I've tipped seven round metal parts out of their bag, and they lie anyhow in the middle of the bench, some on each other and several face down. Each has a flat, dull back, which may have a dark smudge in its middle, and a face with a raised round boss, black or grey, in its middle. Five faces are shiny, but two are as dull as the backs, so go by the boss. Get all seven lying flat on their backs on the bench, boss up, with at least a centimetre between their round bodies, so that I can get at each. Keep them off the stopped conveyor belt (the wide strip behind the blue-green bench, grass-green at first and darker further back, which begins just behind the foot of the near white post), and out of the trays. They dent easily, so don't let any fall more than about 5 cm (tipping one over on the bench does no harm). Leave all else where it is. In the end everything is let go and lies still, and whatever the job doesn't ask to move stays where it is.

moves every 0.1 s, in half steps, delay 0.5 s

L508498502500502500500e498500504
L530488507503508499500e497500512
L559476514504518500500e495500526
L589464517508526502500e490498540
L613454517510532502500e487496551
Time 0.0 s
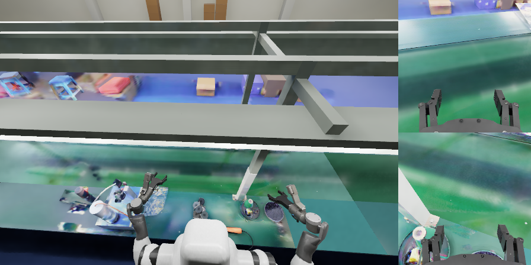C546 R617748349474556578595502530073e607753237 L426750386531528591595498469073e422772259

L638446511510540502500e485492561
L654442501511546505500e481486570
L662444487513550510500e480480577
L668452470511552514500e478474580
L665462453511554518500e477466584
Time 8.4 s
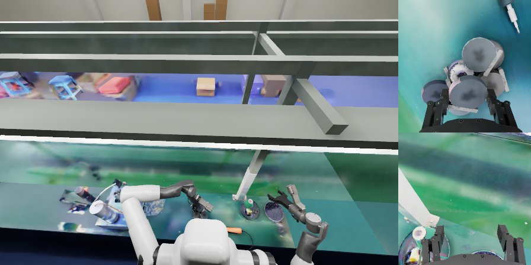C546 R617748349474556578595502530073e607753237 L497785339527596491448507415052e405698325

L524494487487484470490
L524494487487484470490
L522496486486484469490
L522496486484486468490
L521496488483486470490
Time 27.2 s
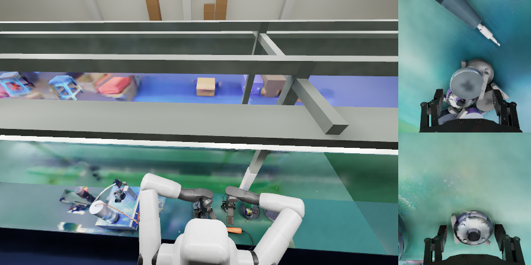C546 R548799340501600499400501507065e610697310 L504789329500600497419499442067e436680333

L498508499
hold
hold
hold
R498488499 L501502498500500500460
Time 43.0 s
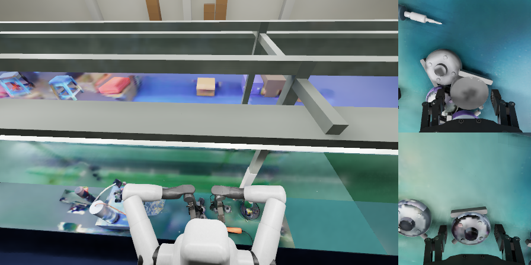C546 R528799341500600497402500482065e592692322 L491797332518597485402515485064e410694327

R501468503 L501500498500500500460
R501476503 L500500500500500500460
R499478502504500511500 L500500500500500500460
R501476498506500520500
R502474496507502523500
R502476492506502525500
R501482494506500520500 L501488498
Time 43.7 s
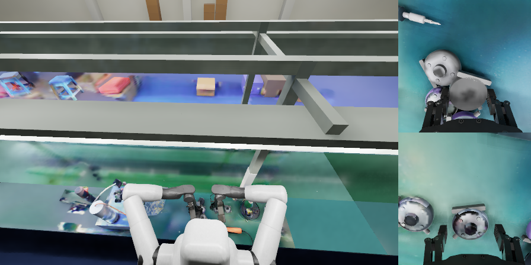C546 R528796341500600496402500482065e594690321 L491797332518597485402515485052e410695327

R503486495506500516500 L501476498499498497490
R500486496504500515500 L503468503500496496490
R500488496503502512500 L500472504
R500488496504502515500 L508474502499488488490
R500486496504502520500 L515472500494480480490
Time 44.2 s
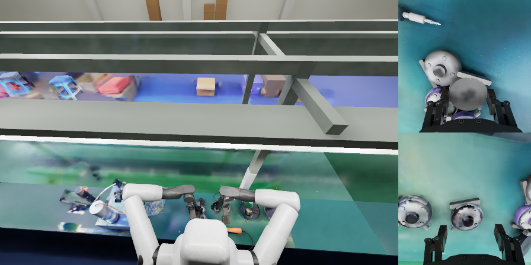C546 R528791340483599501403483482065e605690313 L491797331518597484402515485052e409694327

R503490495503502517500 L511478501494482484490
R502490492503502517500 L513482500495480482490
R502488490503502521500 L521480497491476476490
R503492493502502514500 L512488497493484486490
R504492491501502516500 L513490500491484485490
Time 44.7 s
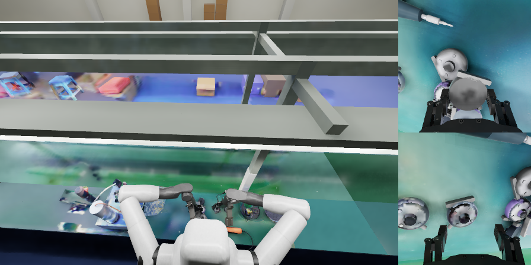C546 R528788339469595505406471481065e613692305 L492790331525595484405522478052e405693324

R501488489502500523500 L523486498489478477490
R505490489503502526500 L521486497486476474490
R503488488503502526500 L522486495484476473490
R504488486502502525500 L521488497481476474490
R506490487502502525500 L522490495481476474490
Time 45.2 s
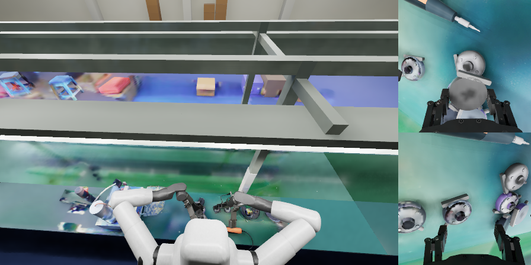C546 R529786338457590508411459481065e621695296 L496786331541590484413533462052e398695319

R506490487502502525500 L522492499481478474490
R507490490500502524500 L521492497479480473490
R506490492500502524505 L521492498479480475490
R508490493502502525505 L521492498479480475490
R507490490501502527500 L520492500477482474490
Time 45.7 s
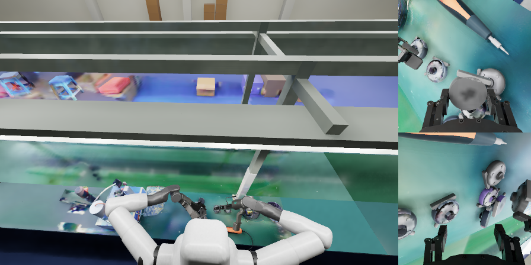C546 R529782335435576511424438479065e628701281 L503782331566573484435545439052e391702312

R506492492499500526500 L519494498475482473490
R508492493500500524500 L520494500476484476490
R507490494500500524500 L521492498474486475490
R505488494500500524500 L523490498475488473490
R505490494501500522500 L521494497475490473490
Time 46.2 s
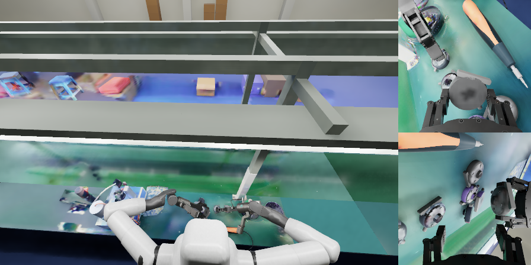C546 R529779332419558512441422478069e630704272 L509779330585551486460545420052e388708309

R504496495500500513500 L512498499485494484490
R503496497500498513500 L512498499488494488490e505526498
R500488496501498518500 L518488499484494482490
R502494496500500513500 L514492498483496484490
R500492496501498516500 L512496499486496487490
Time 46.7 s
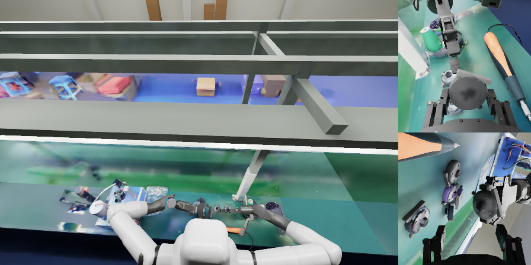C546 R530775330408537510462411477069e631705270 L515775330596526489481532407052e390715309

R497488497500496520500 L512494499488496488490
R499494497500498513500 L509496500491498491490
R496490500501498516500e497514512 L515488500485498484490
R492484498501496522500 L522480499477496474490
R490482502502498521500 L521478497478498477490
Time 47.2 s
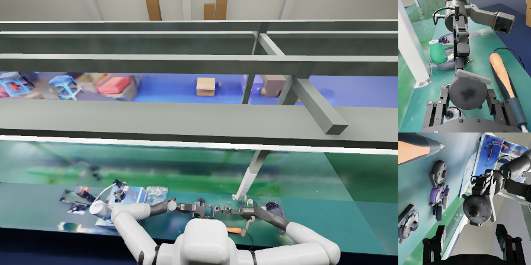C546 R530772328403523509475406475069e630707271 L518774329599510491489521403052e392722310

R489482504502498514500 L518478495482500481490
R494488504501498507500 L510484498492500490490
R498496504 L503496497
hold
hold
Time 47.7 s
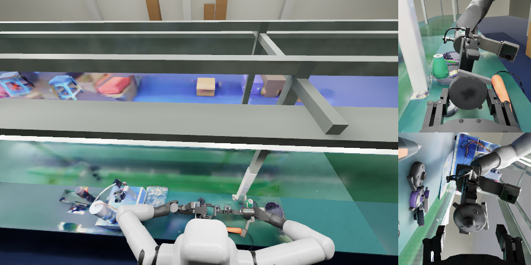C546 R529769327400506506493404475069e629709276 L522770329600493494495507400052e396727312

hold
L506498501
L511498501
L509498500
L510500498
L514500498
L510500498
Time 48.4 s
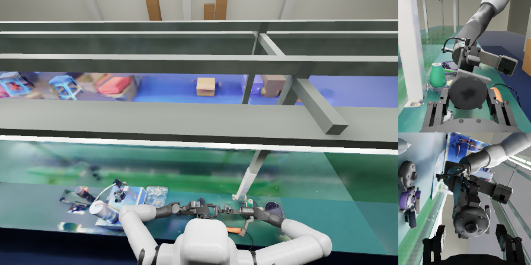C546 R527767327400501505498403474069e629710278 L524768329599486495495501400052e398730313

L509500500
L512502499
L509502500
L504502500
hold
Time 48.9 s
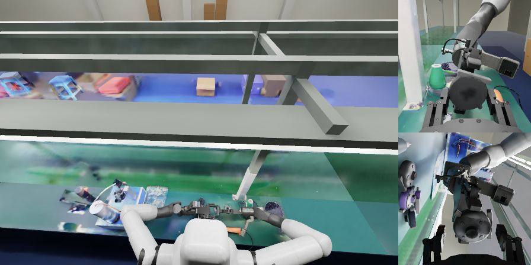C546 R527767328400501505498403474069e629710278 L527767329599486495495501400052e399730314

hold
hold
R500500500500500500460
R500500500500500500460
R500500500500500500460
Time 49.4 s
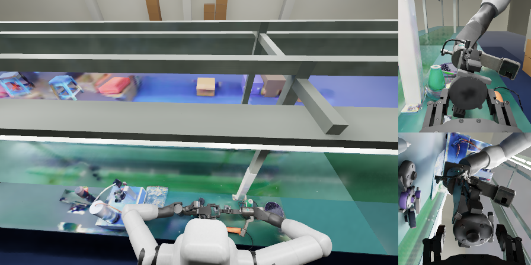C546 R527767328400501505498403474069e629710278 L529767329599486495495501400052e400731314

R500502500500500500460
R500502500500500500460
R500500500500500500460
hold
hold
hold
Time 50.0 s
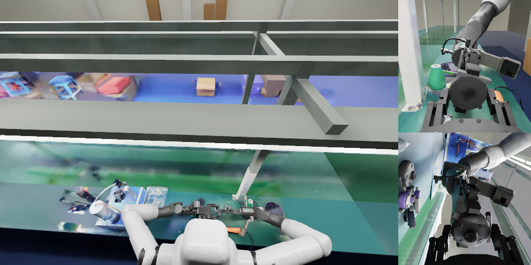C546 R527767328400500505498403474054e629710278 L529768329599486495495501400052e400731314

hold
L500498500500500500514
L500498500500500500512
L500498500500500500510
hold
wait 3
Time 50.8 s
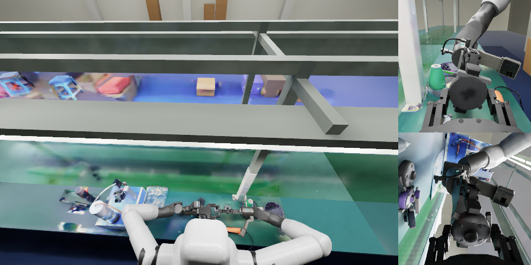C546 R527767328400500505498403474054e628710278 L529767329599486495495501400057e400731314

R504504500 L491502500
R509508500 L484502501
R512516499500500491490 L478504501
R512520497499500484490 L473504501
R512516497498500475490 L472506504500500504500
R510516498499500469490 L470506508500498509500
R507512499499500469490 L472506509502498514500
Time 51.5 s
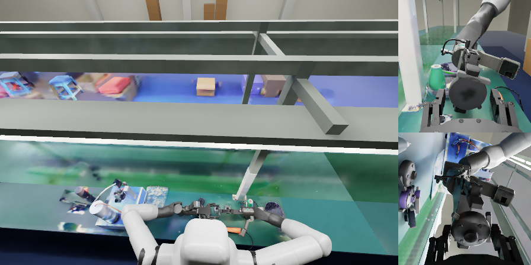C546 R528767328400500505498404474054e629710278 L528767329599486495495501400063e399731314

R504510500499500469490 L472506507502498519500
R504508500499500469490 L472504507502498519500
R504508500501498470490 L472504509502498519500
R502508501501498470490 L473506510502500519500
R502508501499500469490 L473506510502500519500
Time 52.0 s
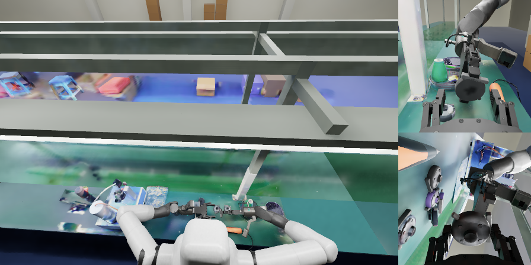C546 R531773327403522504478405476054e630708273 L521769330600491496496501400063e395727311

R501508498499500469490 L473506512502498521500
R501510498499498469490 L473504512503498521500
R501510498499498469490 L473504510503498521500
R501510498499498469490 L473506510503498521500
R501510498499498469490 L475506511502498523500
